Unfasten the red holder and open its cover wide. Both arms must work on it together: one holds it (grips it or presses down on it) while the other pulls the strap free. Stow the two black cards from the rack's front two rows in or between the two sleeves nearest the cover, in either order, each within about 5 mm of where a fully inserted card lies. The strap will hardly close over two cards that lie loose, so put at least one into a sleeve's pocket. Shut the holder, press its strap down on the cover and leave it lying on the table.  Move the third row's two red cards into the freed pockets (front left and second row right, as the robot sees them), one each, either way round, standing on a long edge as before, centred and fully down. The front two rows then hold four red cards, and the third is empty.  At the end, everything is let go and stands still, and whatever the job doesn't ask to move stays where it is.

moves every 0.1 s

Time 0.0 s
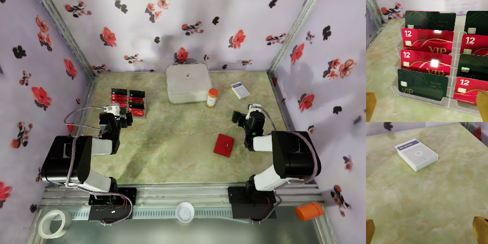C560 R582698379514542589598504482093 L414692375483537591599507515093

R497500496497504504500 L502488491496503498500
R495501491495508508500 L504476483492506496500
R494499490494510510500 L505470480491507495500
R494493489495513512494 L509467479489508494500
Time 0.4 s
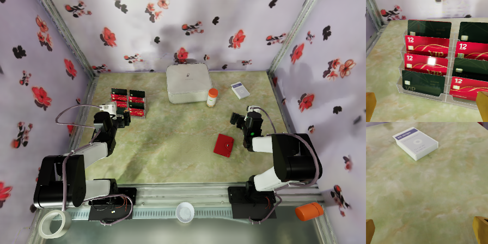C560 R580701375515549586597509477092 L415683371487540591599505512093

R495492489494516513494 L515476476483510493500
R497491493496514511500 L514488477482509493500
R497491492495516512500 L523492477481510493493
R497493489493517513500 L533498476480510492493
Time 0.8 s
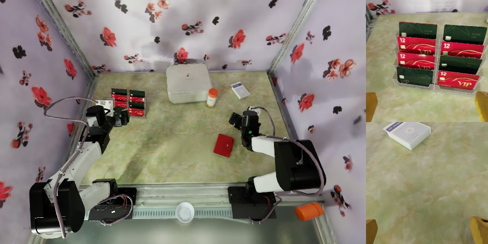C560 R577701372519558579592518465088 L419677366496552585600500504089

R497491492495514511500 L530499480484509493500
R498490492496514510494 L536498484486508493489
R499492490495515510494 L539500487487507493489
R496491490495515510500 L545499489488508492494
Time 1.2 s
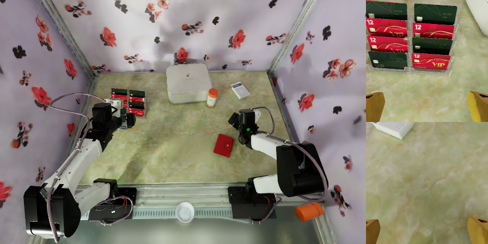C560 R576702368521566572585524453083 L431678362509564576600494494077

R496489491495515511500 L544500491488506493489
R496489490495515511500 L542502491487505493489
R497490488495515511500 L543501492487504494494
R498490491497512507500 L527499495491501495500
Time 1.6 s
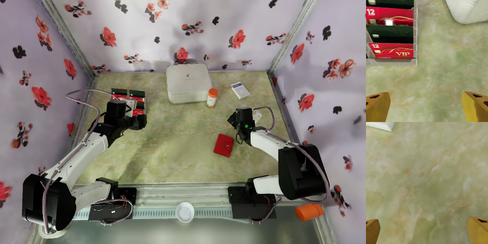C560 R574702366521572566576529443083 L444679360519571567598487486067

R498490491497511507494 L527499495492501496489
R497489491496512508494 L530499495491502496489
R495487491496513510500 L541499495490504495494
R493487491495513511500 L545498494489505494489
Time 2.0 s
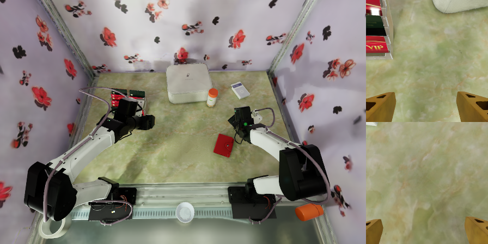C560 R573702362522578559567532433077 L455681358525577559597481483056

R492489488495513511500 L544499493489504494490
R491491487494513512500 L544500492488505494495
R493492489495509509500 L531498494491503495500
R493491490495510509494 L532499493490503494489
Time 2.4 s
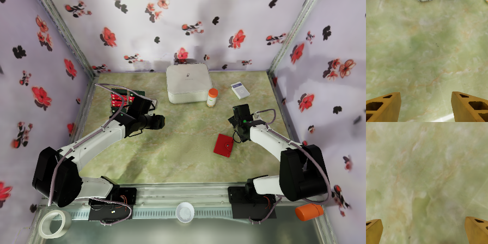C560 R571702359521584551554534423076 L469683357532581549595475480044

R492492489495510510494 L536499492490504494489
R490491488494511511500 L546499491488507493494
R490492486493512512500 L549500490487508493489
R489493486492512512500 L548500489487507492489
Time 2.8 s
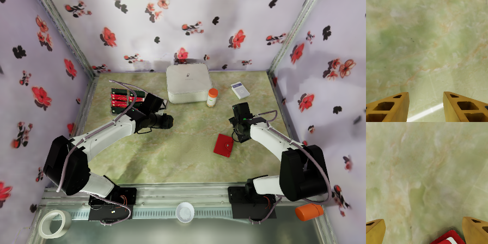C560 R570702357518587545544534417072 L480684356538583540592469477031

R489494485492512513500 L548501489486507492494
R492495487494509509500 L533500490489505494500
R492495487493509509493 L534499490489505495489
R492495486492509510493 L537499489488506495489
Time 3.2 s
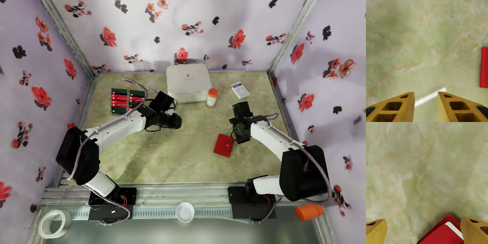C560 R567702353512591539530534411068 L493685355546584528589461475018

R490493486492511511500 L546500488487507494494
R493494489494508508500 L534501489489506495500
R493495487493509509500 L532502487488506495492
R493495486492510510500 L536502487487506495492
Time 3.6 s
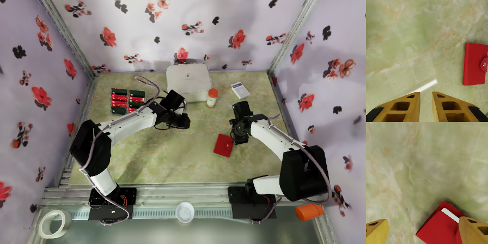C560 R565702351507594534522532408066 L503687354550584519585455474011

R492494485491511511500 L544501487487508494500
R490494484490512513494 L547507483485509493495
R491494482490514514494 L545510481483509493495
R492495483490513512500 L537510482484508494500
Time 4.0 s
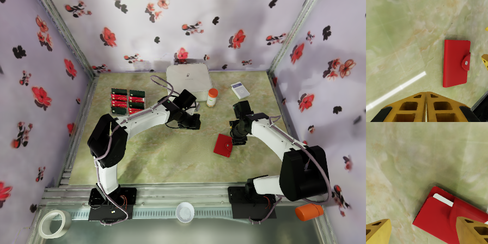C560 R562702347498596526507526404061 L518690352557582505580446474000

R492494482489514513500 L536513481484509494500
R491493482489514514500 L534514479483510493500
R492493483490513513500 L530513480485509494500
R492493484491512512494 L527513480486509494500
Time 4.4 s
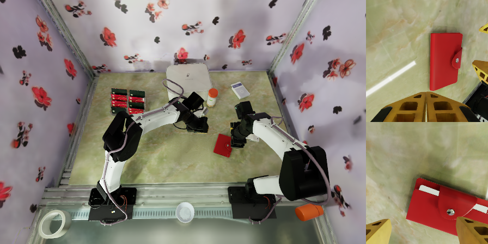C560 R560703344490598520493519402059 L528696349561579490575439475000

R492493484492510510494 L524509482487508494500
R494493485492510509500 L523506485489507494500
R495493485493509508500 L521505487490506495500
R496493486493507507500 L518504487491506495500
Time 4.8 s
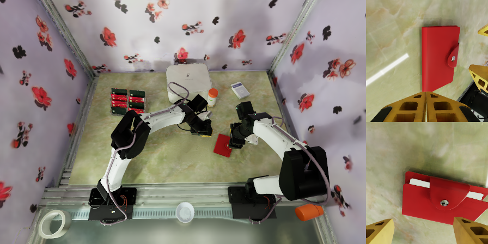C560 R558702342484597517484514402055 L533700346563575481572434477000

R497493486494506506500 L515502488492505496500
R497494484493507507500 L511500490494504497500
R496494483492508508500 L508498492495503497500
R495495481491509509500 L507497493496503498500
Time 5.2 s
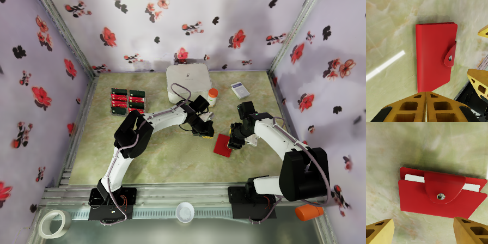C560 R556702341479597515477510403055 L535701345564573477570432478000

R494496479490509509500 L506498494497502498500
R495497479491507508500 L506498494497502498500
R497498480492505506500 L505499494497502499500
R499499482493504504500 L505499495497502499500
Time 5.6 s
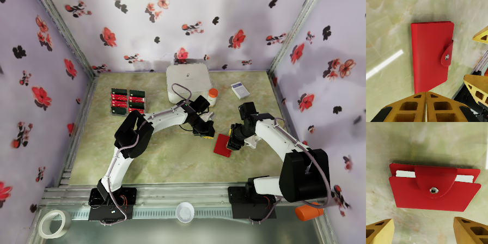C560 R555701340474596514472506404055 L535701344565572476569431478000

R500499483493503503500 L503500496
R500498484494502502500 L500501497
R501498484494502501500 L498501498
R501499486495501501500 L498501499
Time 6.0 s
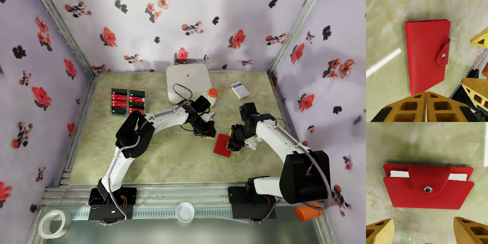C560 R555701338473595512470504405055 L537700344565571474568430478000

R501500490496501501500 L498501499
R501501493497500500500
R500501497
hold
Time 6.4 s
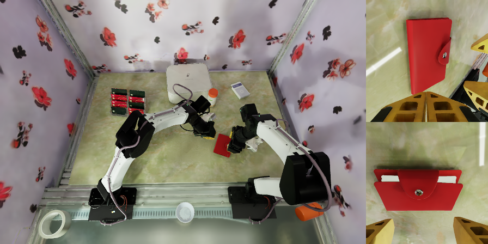C560 R555701335473596509469500405055 L536700343565571474568430479000

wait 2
R500508502500500498500 L509505499501500500506
R501515504499500496500 L519510497
R502522505499500494500 L527515495
R502526510500500493500 L531516495
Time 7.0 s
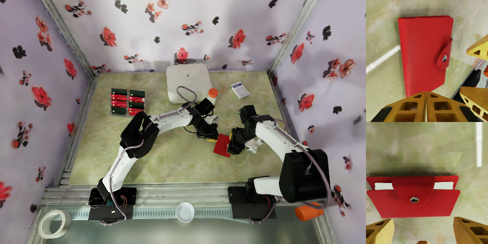C560 R555703334473596506469498405055 L540703341564572471569430479000

R502524511501500494500 L528515499
R502519512502500495500 L525512504504499498500
R502515511503500496500 L517512508504498498500
R501514510503500497500 L511513510505498498500
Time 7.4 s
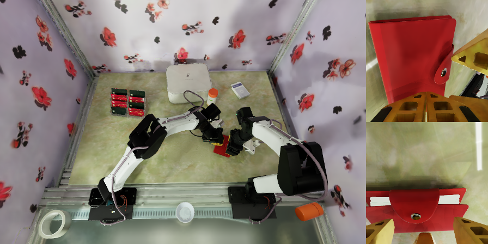C560 R555709335476597505468497405055 L547709339563571469569430480000

R501512508503499497500 L507509509505498498500
R501509508503499497500 L504509509505498498500
R501507508503499497500 L502510508504498499500
R501506507502499497500 L499513508504498500500
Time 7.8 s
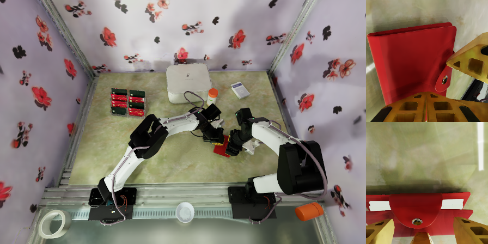C560 R555710335476597506468498405055 L548710340564570470567429479000

R501506506502499497500 L497517507503498500500
R501506506502499497500 L495519507503498501500
R501505505501499497500 L493520507503498501500
R501503504 L493520506503498501500
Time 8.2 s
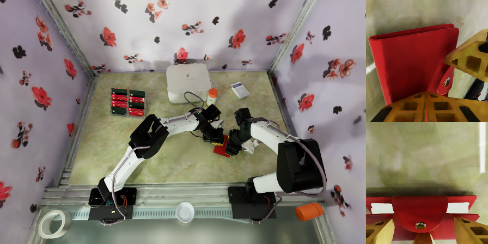C560 R555712336478597507469499405055 L549711340565570470567429479000

R501501503501500499495 L494520505503499501500
R500499502501500500495 L493520506504498502500
R500498502501500500491 L493520507504498503500
R500499500500500500491 L493520507504498503500
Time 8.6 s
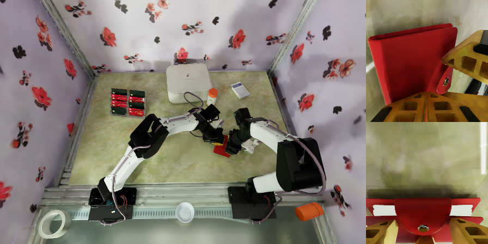C560 R556712337479597507469500405046 L549711340566568469565427479000

R500499500500500500491 L493520507504498504500
R499499500500500500491 L493520506504498504500
R499499500500500500491 L493520506504498504500
R499499500500500500491 L493520507504498504500
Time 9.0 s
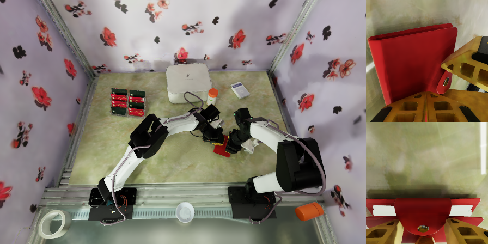C560 R556712337479598507469500405037 L549711340566568469565427479000

R499498501500500501495 L493520507504498504500
R499499500500500501495 L493521507504498504500
R499499501500500501495 L493520506504498504500
R499499501500500500506 L493520506504498504500
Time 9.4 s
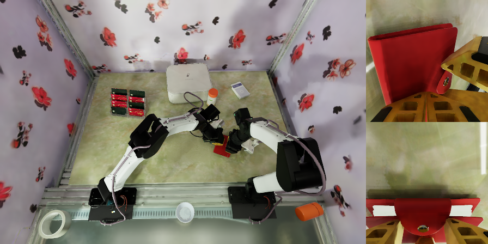C560 R556712337479598507469500405037 L549711340566568469565427479000

R500499501 L493521506504498504500
L493520507504498504500
L493520507504498504500
L493520507504498504500
L493520507504498504500
L493520507504498504500
L493520507504498504500
L493520506504498504500
L493520506504498504500
L493521506504498504500
L493520507504498504500
L493521507504498504500
R500497500503500508500 L493520507504498504500
R501495500505500515500 L493520506504498504500
R501494499507500522500 L493521507504498504500
R501494498510500526500 L492521506504498504500
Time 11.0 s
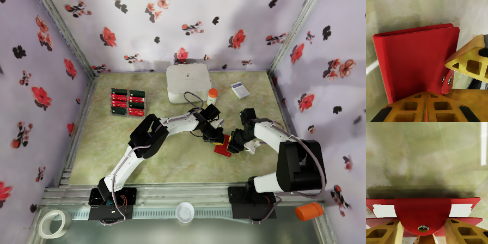C560 R557711337468594509467498406037 L549711340567568470564427478000

R499494497511498527500 L492520504503498504500
R498493496511497527500 L492520501502498505500
R499492495511497525500 L491519501501498506500
R501493494510498523500 L491519501501498506500
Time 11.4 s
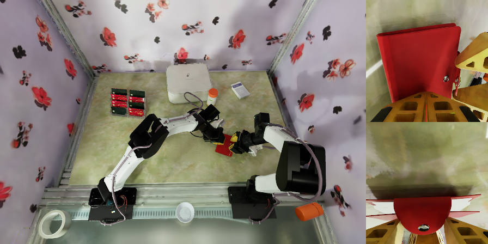C560 R558709338446583518466498406037 L550711341569567471562425477000

R503494493507497516500 L489519501500498507500
R504496492505497509500 L489520500500498508500
R504497491503497505500 L489520499499498508500
R504498490502497502500 L489519498499498508500
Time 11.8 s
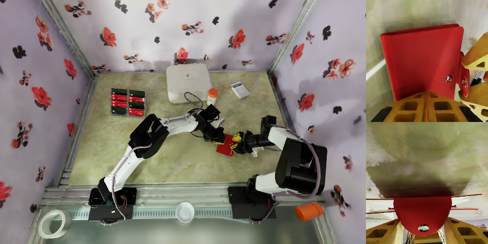C560 R559707338438576521467499406037 L550710341570566472562425476000

R507499490500498497518 L488519498499498508500
R509499489498498493518 L488520498499498508500
R510498490497498490511 L489518498499499508500
R508497493499499492500 L488518498499499508500
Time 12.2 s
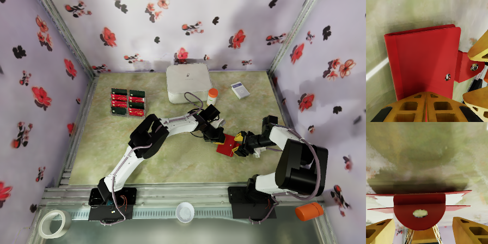C560 R562707336443580519467499405054 L550711341569567473562425475000

R505498494499499495500 L488518498499498508500
R502499494 L488518498499498508500
R501499495 L488518498498499508500
R500499496 L488518498499498508500
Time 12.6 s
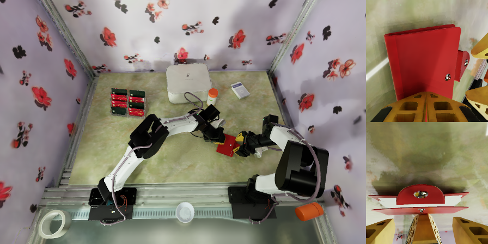C560 R563707335445582518467499405054 L550711341569567473562425475000

R500499496 L489518498499499508500
R500499497 L488518498499498508500
R500499497 L488518498499498508500
R499500498 L488518498498498508500
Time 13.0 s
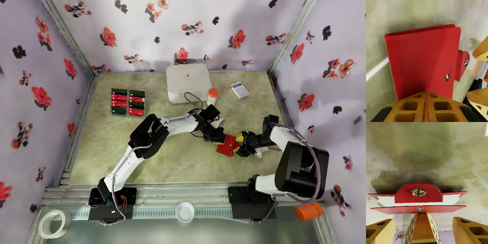C560 R563707335446582518468499405054 L550711341569567473562425475000

R499500498 L488518498499498508500
R499501498 L488518498499498508500
R500501498 L488518498499499508500
R499501498 L488518498499498508500
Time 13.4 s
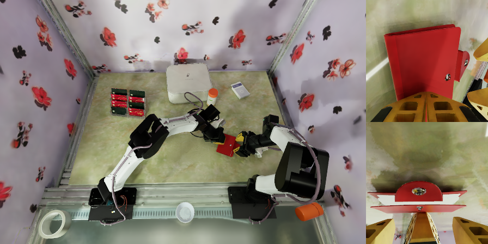C560 R563706335446582518468500405054 L550711341569567473562425475000

R499501498 L488518498499498508500
R499501498 L488518498499499508500
R499501498 L488518498499498508500
R499502498 L488518498499498508500
R499502498 L488518498499498508500
R500501499 L488518498499498508500
L488518498499498508500
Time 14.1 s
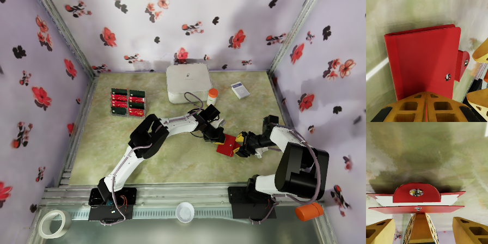C560 R563707335445582518468499405054 L550711341569567473562425475000

L488518498499498508500
L488518499499498508500
R499488500501499500500 L490507499499498508504
R500475500 L492495500499498508500
R500474500505495499500 L485483503498495509500
R501477503509491498500 L478471507497491510500
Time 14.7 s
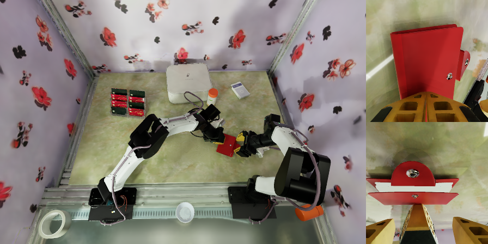C560 R562702334446582518471501404054 L549711341567569473565428476000

R500486502509491498500 L479468506497491508500
R500491502509490498500 L472458510496488508500
R500493504511489498500 L468449513496486505500
R500494504512488498500 L466439515496484503500
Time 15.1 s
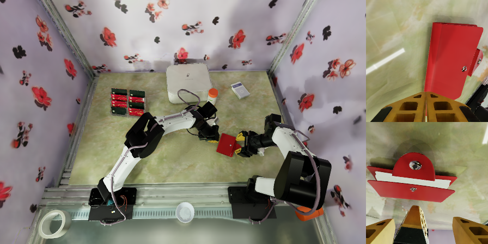C560 R562701333445582518479507403054 L542710343561576476575435485000

R500495504510491499500 L476441512498487500500
R500495503511490499500 L476441511499487499500
R500496502512489499500 L472447509498486501500
R499497501512488499500 L466449509496484502500
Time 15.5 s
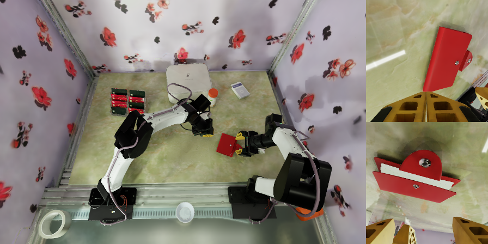C560 R562700333446582519490516402054 L534701347560578483579438496000

R499499500513487499495 L460451513497482502514
R499499500513487499495 L457455514497481502506
R499498501513487499500 L458460511498482502500
R499498502514487499500 L458465511498483502500
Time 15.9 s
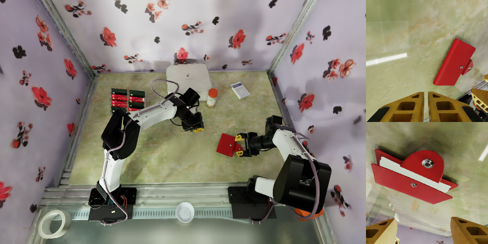C560 R562701332444581520504527404050 L519695352557582491582445514003

R499498502515487499500 L457469510498483502500
R499499501515487499500 L457470510498483501500
R499498503515487499500 L456471511498482501500
R499497504516486499500 L456470511499482501500
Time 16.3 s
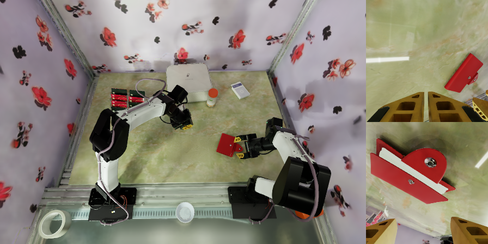C560 R561701330443579521516536408050 L505694356552585497582451529003

R499497505516487499500 L457471510499483501500
R500498504516487499494 L457472510499483502505
R500498504516486498494 L456473509499483502505
R500498505516487498500 L457474508499483502500
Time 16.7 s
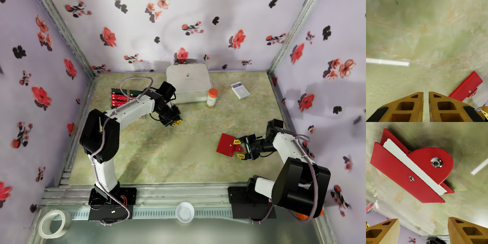C560 R561701329442578522528545415045 L491693361548588503578456544005

R499498505517486498500 L455475508498483502500
R499498505517486499500 L455474508499483503500
R500497506517487499500 L456475507499483503500
R500497506517487499500 L456476506499483503505
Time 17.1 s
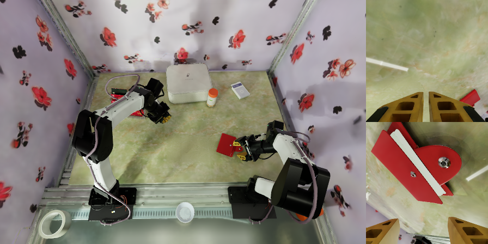C560 R561701328440577522540553425045 L477693365542591508572462557006

R500498505517486499500 L455476506498483503505
R499498505517486499500 L456477506498483503500
R499498505517486498495 L455477506499483504500
R499498505517486498494 L456475506499483504500
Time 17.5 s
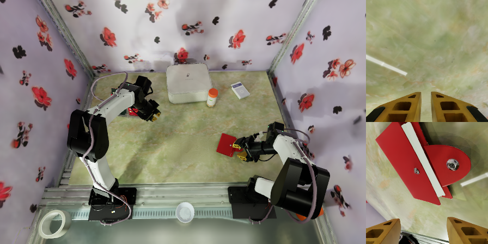C560 R560702327438575523550560437041 L463694368534593510564469570009

R500497505517487499500 L457474507500483503500
R500497505517487499500 L457472509501482503500
R500497505517486499500 L457471511502482504500
R499498504516486499500 L458470512502483504500
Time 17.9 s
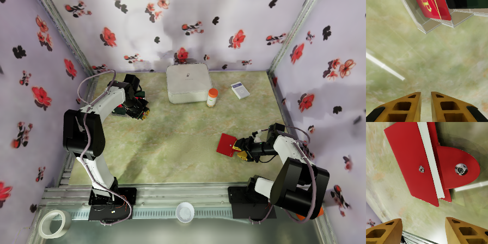C560 R560702327437574524557565450039 L451694370528595511555475580009

R498498504516486499500 L457471513501483504500
R498498502515486499500 L456474512500482504500
R498499502515487500500 L457478510499482505500
R499498503511491501500 L457484509498482505505
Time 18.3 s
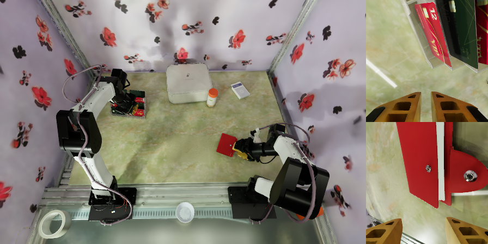C560 R560702327436573524566569468039 L435690375520597515540478589010

R498498503508494502500 L457486508497482505505
R498498503505497502500 L457485509497483505500
R498498503503499502500 L456484509497482505500
R498499503502500503500 L456484509497482506500
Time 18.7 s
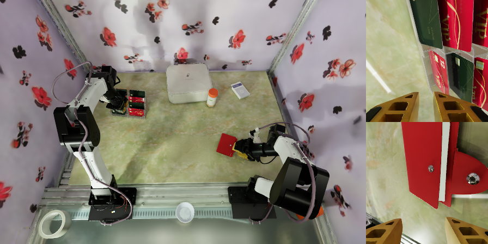C560 R560701327435572524567569473039 L421691379512598514527483595013

R498498503502500503500 L458484507498483506500
R499499503502500502500 L472484503498488504500
R500499503 L479487505499490503500
R500500502 L484490508499491502500
